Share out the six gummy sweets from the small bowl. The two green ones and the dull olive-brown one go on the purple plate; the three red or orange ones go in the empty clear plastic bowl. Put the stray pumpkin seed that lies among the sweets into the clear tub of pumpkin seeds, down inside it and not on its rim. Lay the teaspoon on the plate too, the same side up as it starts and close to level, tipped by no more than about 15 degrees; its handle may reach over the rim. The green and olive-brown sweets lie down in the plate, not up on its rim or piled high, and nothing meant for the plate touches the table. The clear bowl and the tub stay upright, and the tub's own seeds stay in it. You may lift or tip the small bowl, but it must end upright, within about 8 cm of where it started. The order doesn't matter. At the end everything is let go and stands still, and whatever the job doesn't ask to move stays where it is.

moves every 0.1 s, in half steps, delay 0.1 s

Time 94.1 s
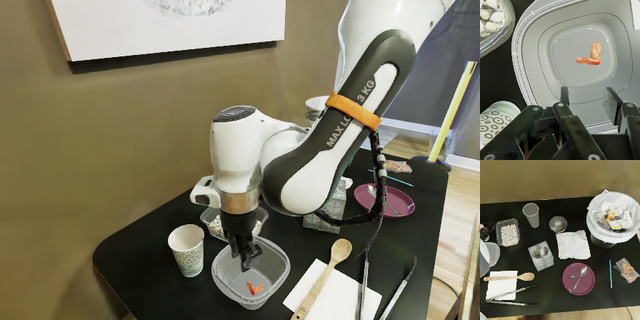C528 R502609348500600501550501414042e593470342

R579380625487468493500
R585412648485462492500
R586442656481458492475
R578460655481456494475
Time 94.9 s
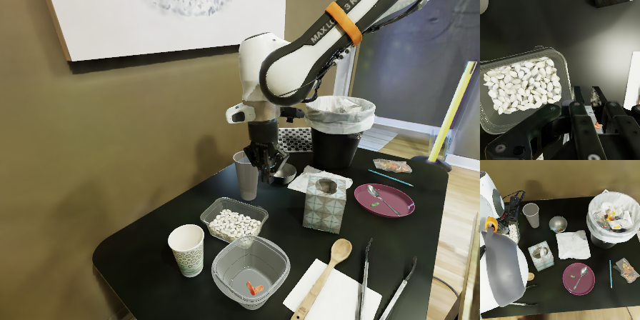C528 R522586395509599494576489436016e610461354

R541508663474454499500
R539516667474456499500
R537526669474456501500
R536532673476454501500
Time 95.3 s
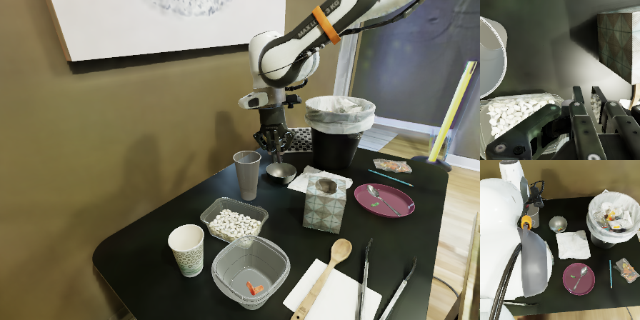C528 R532585421514598487587481454016e610468365

R534548673476456503500
R530558670476456503500
R522578653477462504500
R516592638479464506500
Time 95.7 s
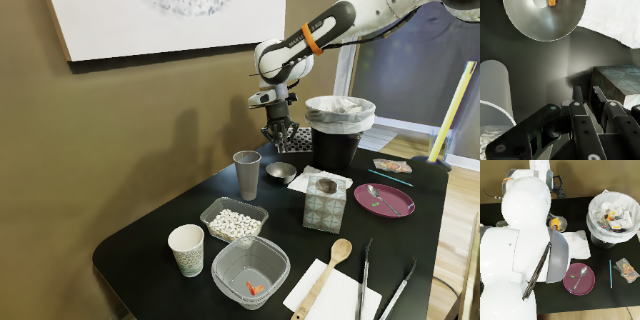C528 R541591446519596481594476474016e608483379

R505606609483472506500
R499614586485478506500
R490608557489484507500
R486598537491488507500
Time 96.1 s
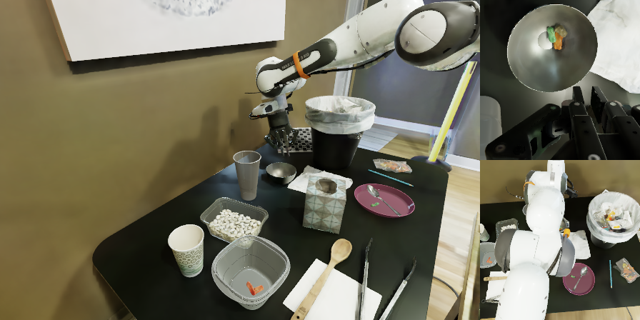C528 R546607462522595476596474487016e605507389

R484576522495490508500
R483556512497492506500
R485534508497494506500
R487522507497494506500
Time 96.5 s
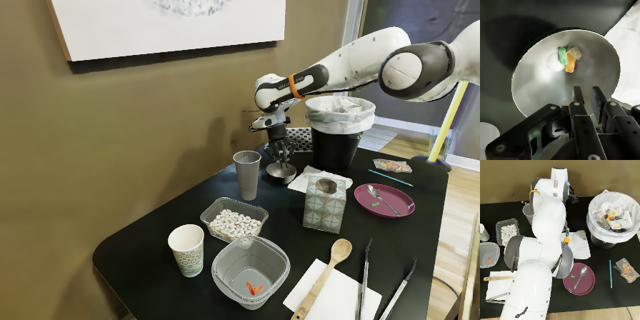C528 R545619464522594475596475489016e602521391

R489514507497494506500
R491510505497494506500
R493508505497494506500
R496506504497494506500
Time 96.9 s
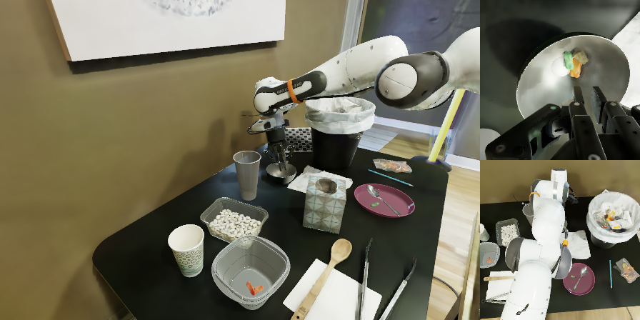C528 R544620464522594475596475489016e602525390

R496502502497494506500
R496502502497494506500
R496500502497494506500e500514500
R496500502497494506500e500514500
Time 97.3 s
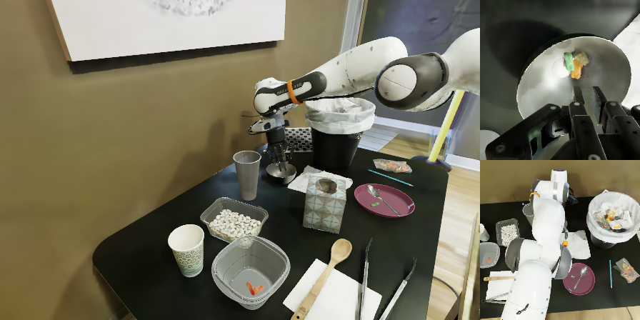C528 R544621464522594475596475489016e602525390

R496500502497496506500e500514500
R496500502e500514500
R496500502e500514500
R494500501e500514500
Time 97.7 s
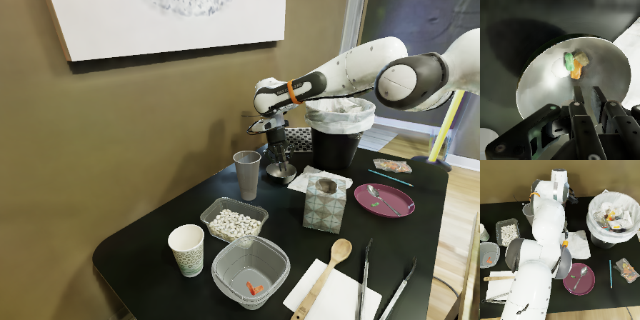C528 R544621465522594475597476492016e602525390

R492502499e498514500
R492502499
R492502497e498514498
R494504499
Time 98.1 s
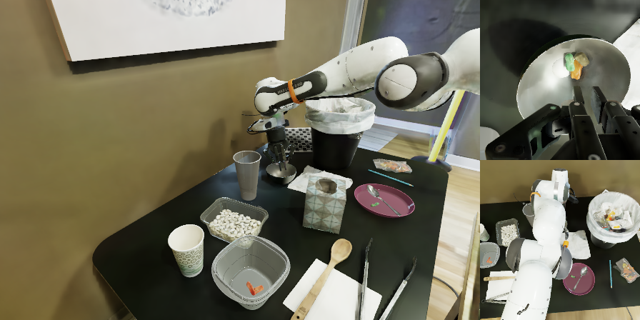C528 R544621465520595475597477492016e602525390

R496504500e496514498
hold
hold
R504500502
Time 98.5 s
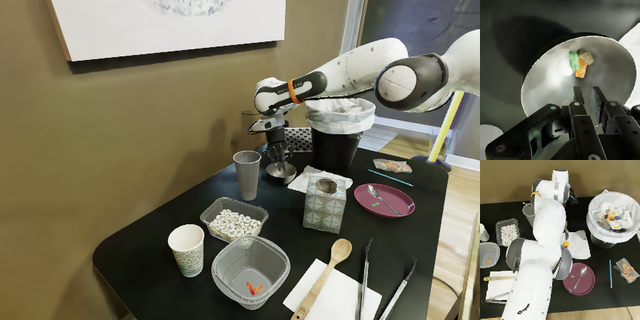C528 R543621464519595474597478491016e602526391

R504498502
R504498502e496506498
Re496506498
Re496506498
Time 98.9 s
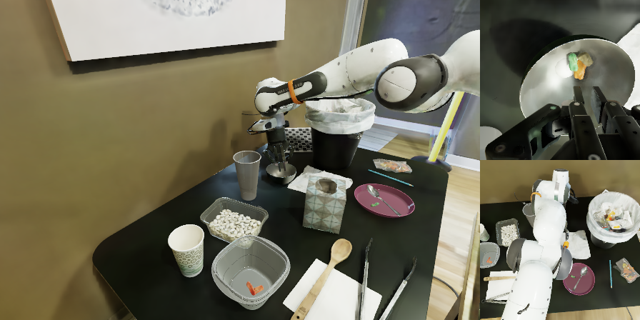C528 R544621465519595474597478491016e602526391

Re496506498
Re496506498
Re498506498
Re498506498
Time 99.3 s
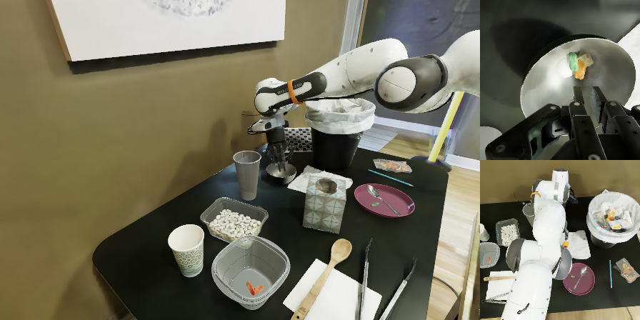C528 R543621465519595475597478491016e602526390

Re498506500
Re498506500
R504508498498502498500e500510500
R507518495498504498500e500514500
R507530491498508498500e502516502
R508542485496510498500
R508544485496510500500
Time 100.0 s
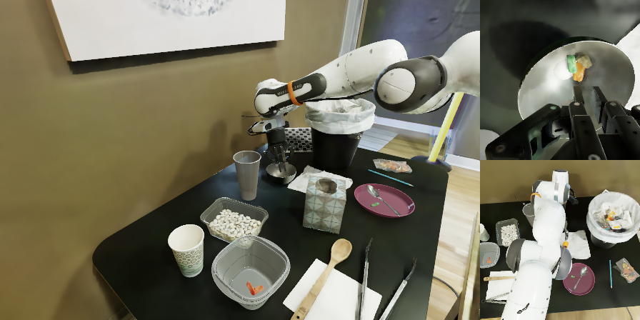C528 R544623465520595475597477491016e602527390

R505544486498508500500
R505538488498506502500
R503530488498506500500
R503524488498506500500
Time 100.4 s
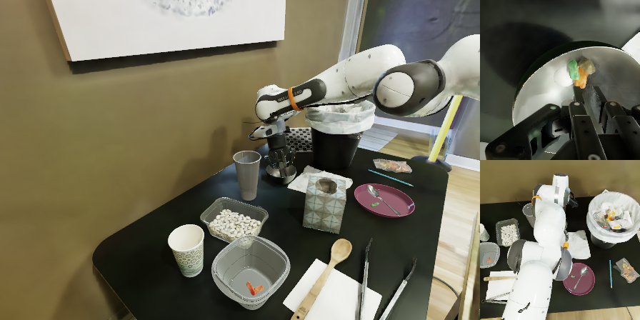C528 R545628464520594474597477490016e602529391

R503520488498506500500
R501518490
R503518490
R503516490
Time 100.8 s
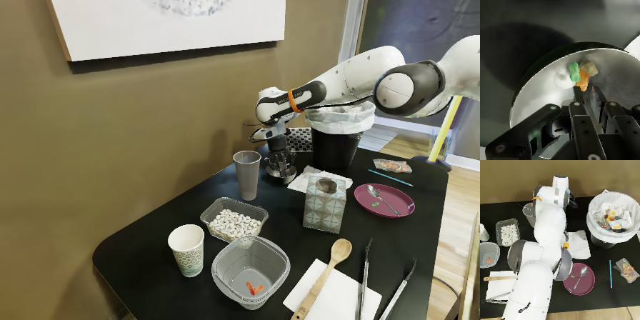C528 R545629463520594474597476489016e602529391

R503514490
R503512490
R501510492
R501508492
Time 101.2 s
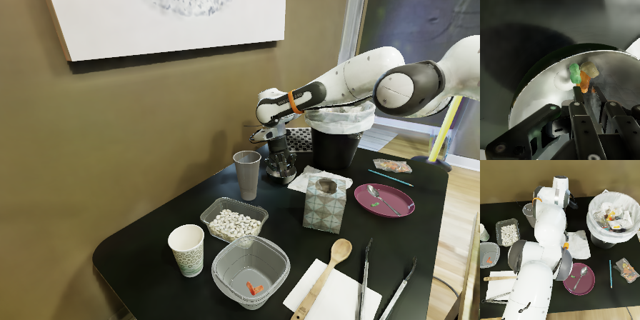C528 R546630463520594474597476489016e602529391

R501508492
R501508492
R501506494
R500502496
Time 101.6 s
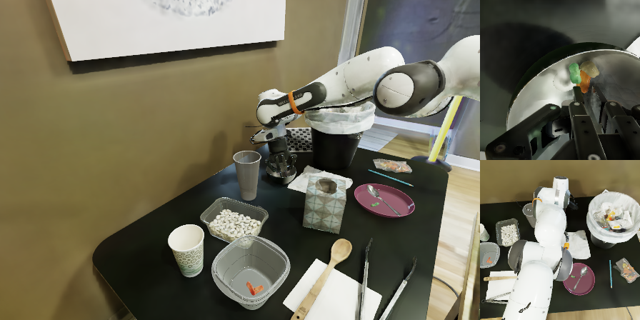C528 R546631462520594473596476488016e603529391

hold
hold
hold
R502496502
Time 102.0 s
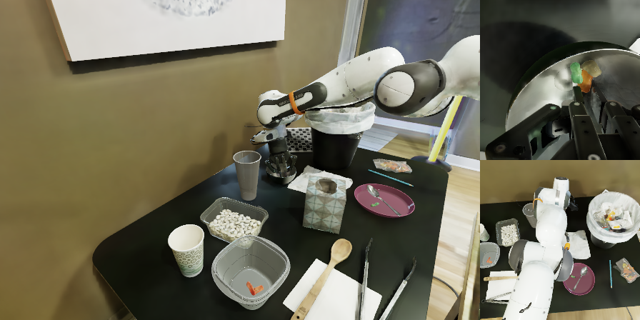C528 R545632462519594472596477487016e603529391

R502496500
hold
hold
hold
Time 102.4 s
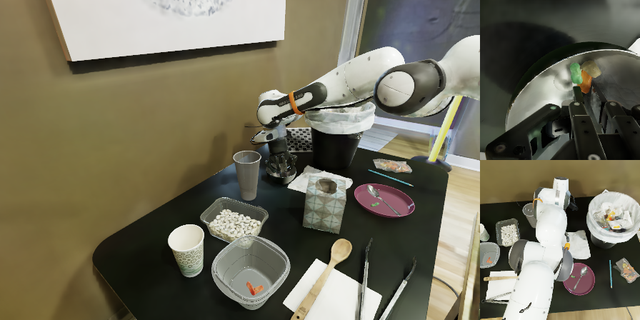C528 R546632462519594472596477487016e603529391

hold
hold
hold
hold
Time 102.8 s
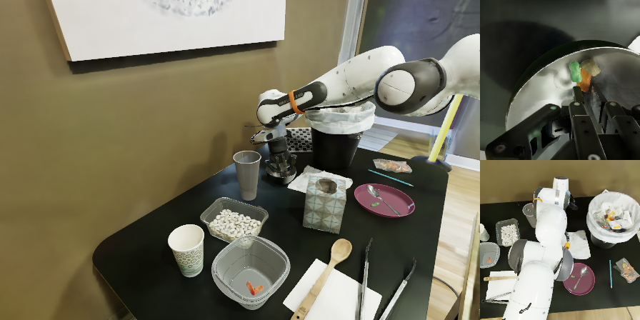C528 R546631462519594472596476487016e603528391

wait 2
R500502502
R500502502502498502500
R500504504
R502504502e504492502
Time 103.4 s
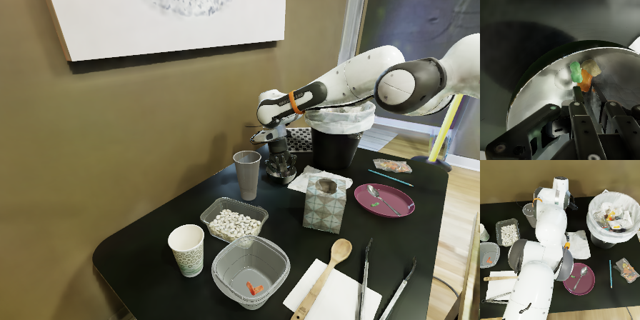C528 R545632462519594473596477487016e603528391

R502504500
R500504500
R498506500500498502500
R498506500e502492502
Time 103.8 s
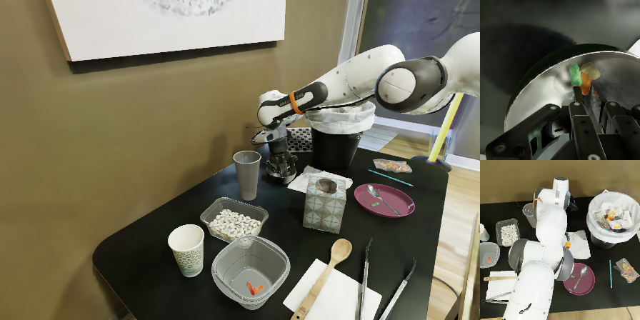C528 R546632462519594473596477487016e603527391

R498508498
R500508498
R500508498
R500506498
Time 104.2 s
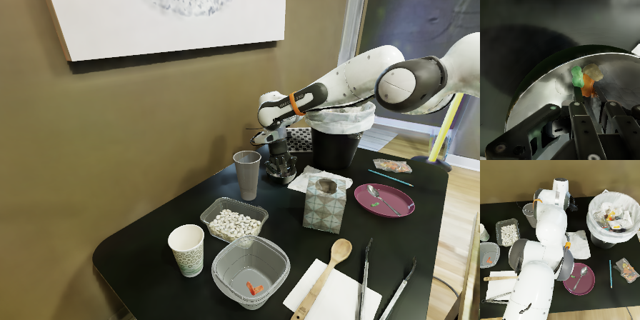C528 R546633462519595474597477487016e603527391

R500504498
R500504498
hold
hold
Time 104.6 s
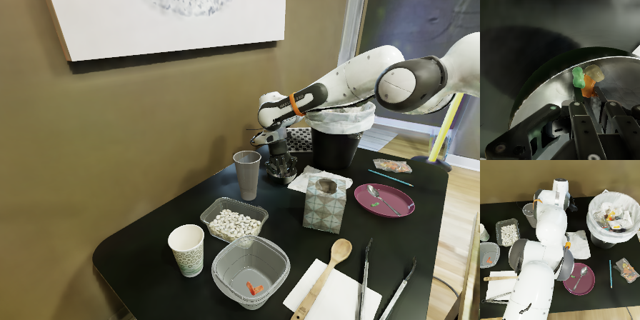C528 R546634462519595474597478488016e603527391

hold
hold
hold
hold
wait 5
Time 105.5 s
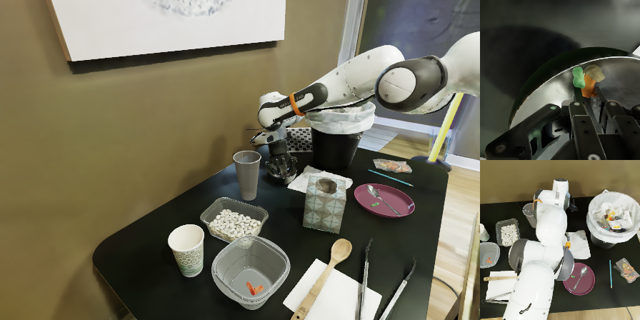C528 R546634462519595474597478488016e603527391

R500502498500500502484
R500502498500500502484
R500502498500500500486
R500500500500500500490
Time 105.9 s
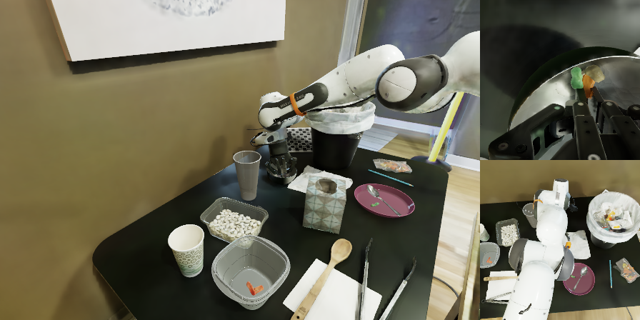C528 R546634462518595474597478488010e604527392

R500500500500500500490
R500500500500500500490
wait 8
R498490504
R495478506
R493450511502500500490
R488422517504500502490
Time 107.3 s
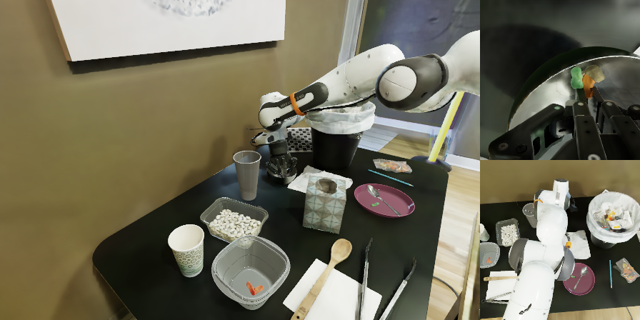C528 R546633462518595474597479488010e604525392

R490406515510500505490
R495400508513500507490
R502412498513500509490
R509424489513502509490
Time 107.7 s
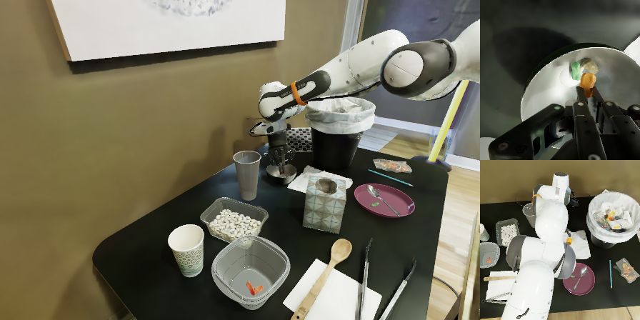C528 R543624466515597479598483488010e605517392

R512442483509502507490
R508456481508504505490
R502468480506504503490
R496478483
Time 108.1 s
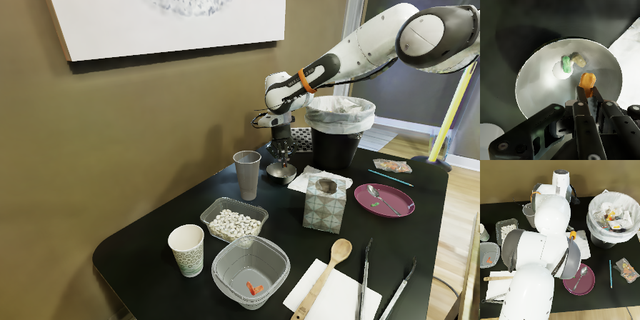C528 R546617466512598484598486488010e608504391

R491482489
R490484495
R488484499
R488484501
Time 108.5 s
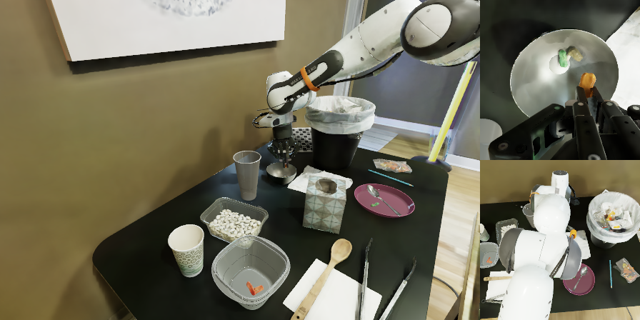C528 R546616464512598484598486488010e609500390

R488486501
R492490501
R496494502
hold
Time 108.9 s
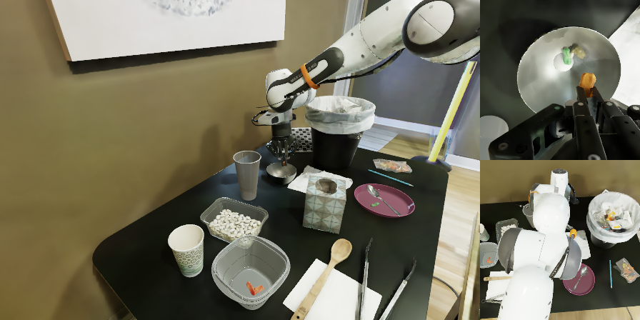C528 R545614464510598485598488486010e609499390

R502502502
R504504502
hold
hold
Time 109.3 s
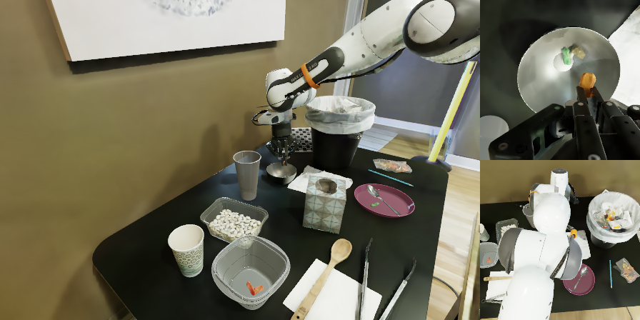C528 R545614464511598485598487486010e610499390

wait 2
R498488500
R498472498
R492436477500504500490
R488402457502510500490
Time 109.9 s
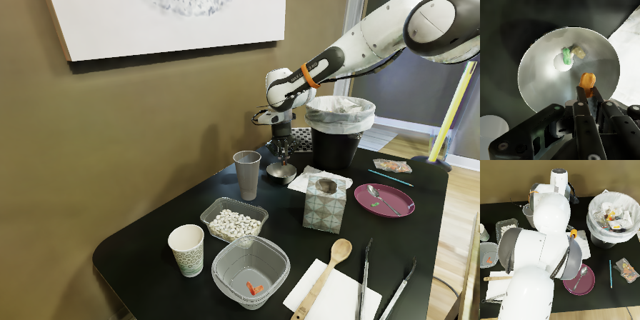C528 R544613464510598486598488486010e610498389

R480386405502520498490
R474382363504528498490
R468402324504534496490
R466424303506538499490
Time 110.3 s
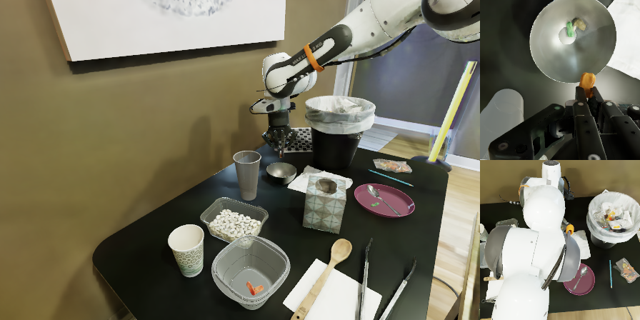C528 R539599454509599487596488476010e611486383

R469448296508542499490
R473464296510544499490
R475476300510544501490
R474480304510546501490
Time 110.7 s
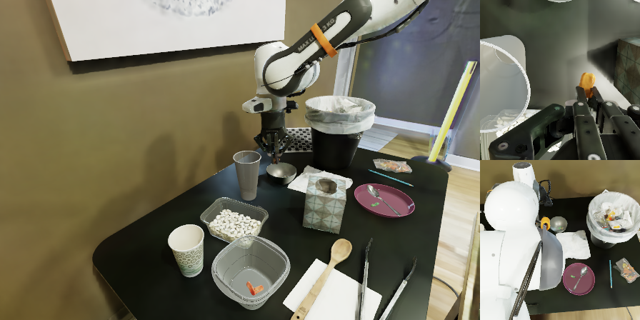C528 R530592425508599490590489458010e611470370

R472486308508546503490
R470488312508546503490
R465494313508546505490
R463498317510548505490
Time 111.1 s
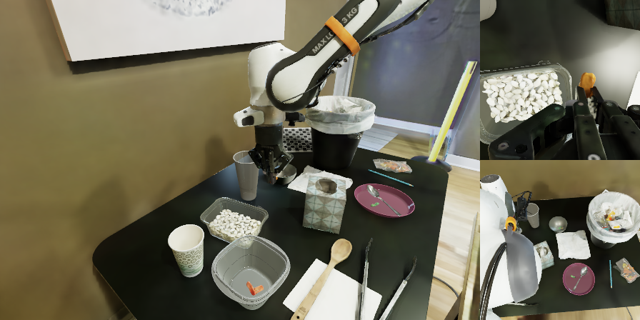C528 R524592395506600493579491440010e611462357

R461506319507548507490
R458514323507546507490
R461534337508544505490
R461550353508540505490
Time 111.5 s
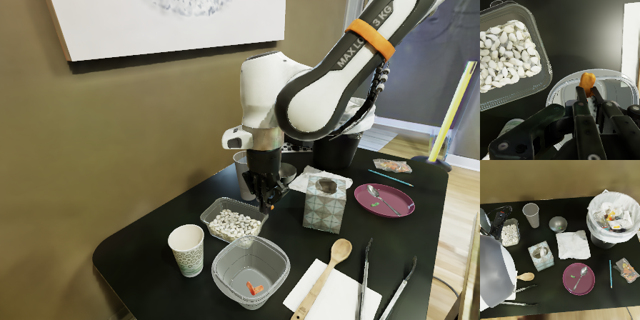C528 R516595362503600496562495422010e608460346

R470580400508530505490
R476606443506522503490
R483626486502514502490
R485636510502508500490
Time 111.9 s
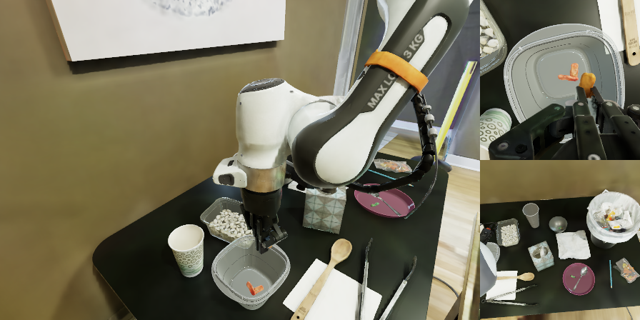C528 R514604347501600498553498415010e602462342

R484620520
R480600520
R474572517
R470554515
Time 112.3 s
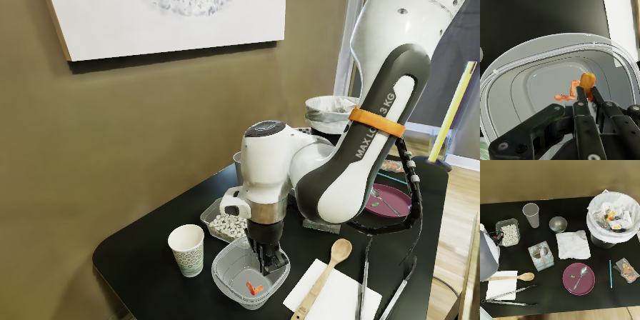C528 R516621347501600498551497414010e594470345

R472538515
R474530515
R476524518
R476520518e483522506
